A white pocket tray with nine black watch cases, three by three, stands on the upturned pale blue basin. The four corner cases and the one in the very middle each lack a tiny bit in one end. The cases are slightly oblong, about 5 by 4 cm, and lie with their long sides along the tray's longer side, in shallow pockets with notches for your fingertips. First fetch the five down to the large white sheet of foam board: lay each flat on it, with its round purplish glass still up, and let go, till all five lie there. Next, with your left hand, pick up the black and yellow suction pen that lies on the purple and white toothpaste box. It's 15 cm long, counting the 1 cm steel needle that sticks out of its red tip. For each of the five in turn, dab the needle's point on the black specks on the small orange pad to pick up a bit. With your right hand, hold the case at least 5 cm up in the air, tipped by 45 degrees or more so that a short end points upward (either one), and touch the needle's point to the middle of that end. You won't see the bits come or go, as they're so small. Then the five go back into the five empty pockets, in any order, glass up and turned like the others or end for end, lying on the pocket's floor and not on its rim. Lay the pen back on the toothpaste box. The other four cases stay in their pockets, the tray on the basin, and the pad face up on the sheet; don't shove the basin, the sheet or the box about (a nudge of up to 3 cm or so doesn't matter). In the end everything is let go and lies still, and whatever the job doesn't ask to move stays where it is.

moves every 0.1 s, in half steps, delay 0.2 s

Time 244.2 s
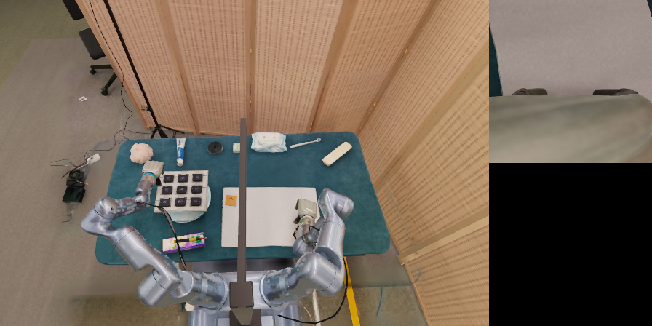C558 R556799368454588510521500598057e574708341 L398778402512599501502499600062e396680320

L475482454500498500505
L481486463
L490492481
L491492484
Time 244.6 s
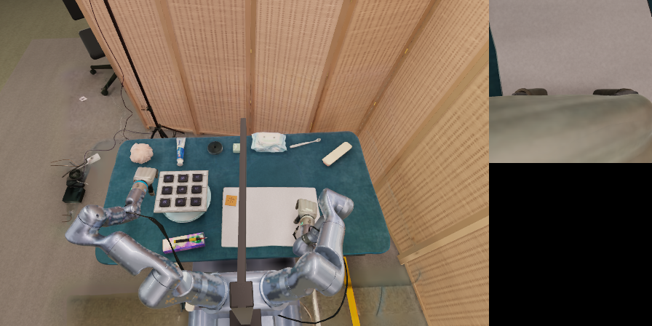C558 R556799368454588510521500598057e574708341 L393775392512599501501499600076e392675313

L492492482
L488492481
L491494486
L492494488
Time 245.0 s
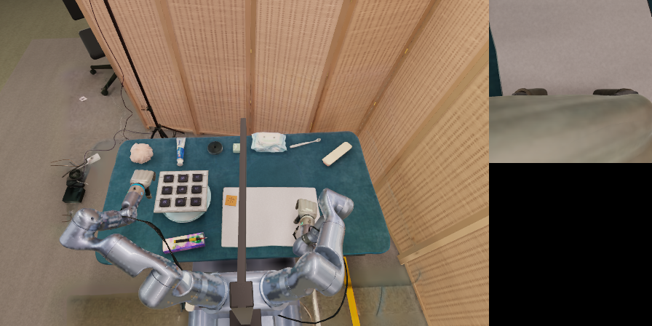C558 R556799368454588510521500598057e574708341 L392774389512599501501499600076e391673310

L492496488
L492494488
L492494488
L495496493
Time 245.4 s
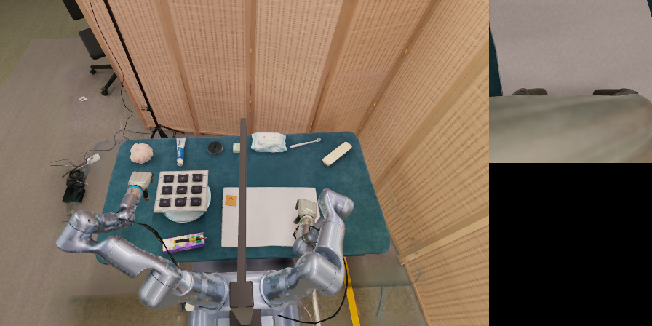C558 R556799368454588510521500598057e574708341 L390773386512599501501499600076e391672308

L497498497
hold
hold
hold
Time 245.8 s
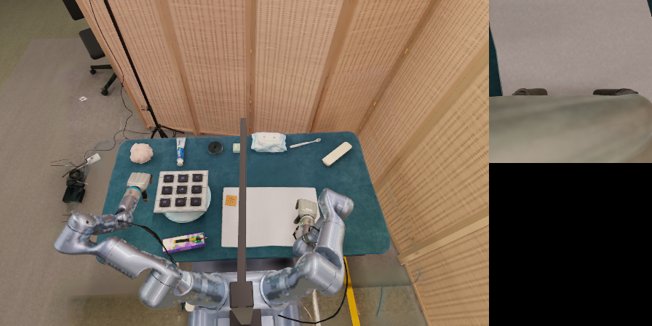C558 R556799368454588510521500598057e574708341 L390772385512599501501499600076e390671307

hold
hold
hold
hold
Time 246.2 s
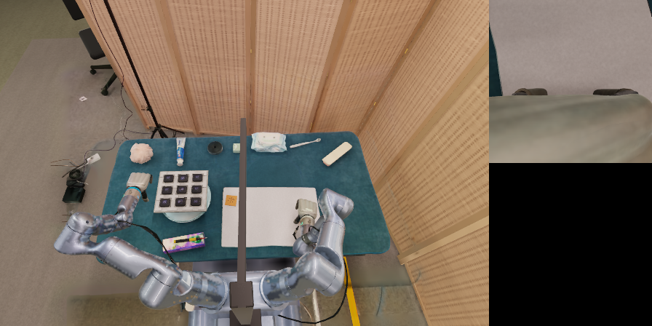C558 R556799368454588510521500598057e574708341 L390772385512599501501499600076e390671307

hold
hold
hold
hold
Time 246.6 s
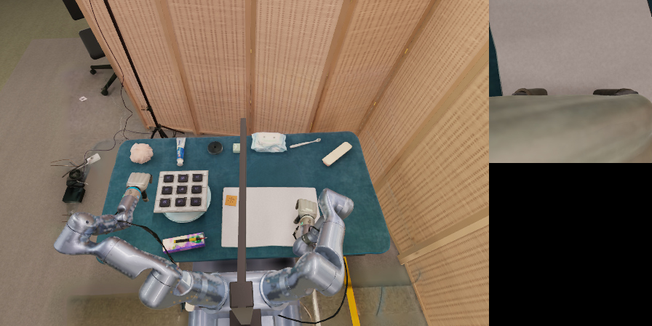C558 R556799368454588510521500598057e574708341 L390772385512599501501498600076e390671307

hold
hold
hold
hold
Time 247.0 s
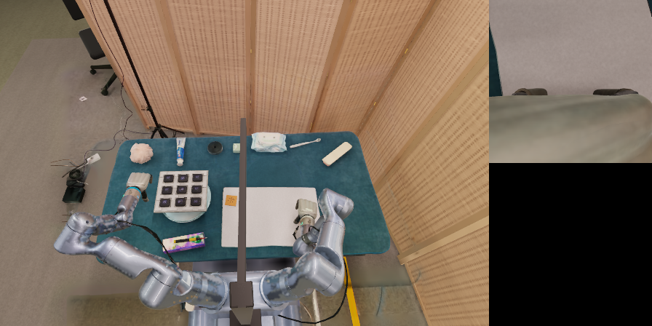C558 R556799368454588510521500598057e574708341 L390772385512599501501498600076e390671307

done
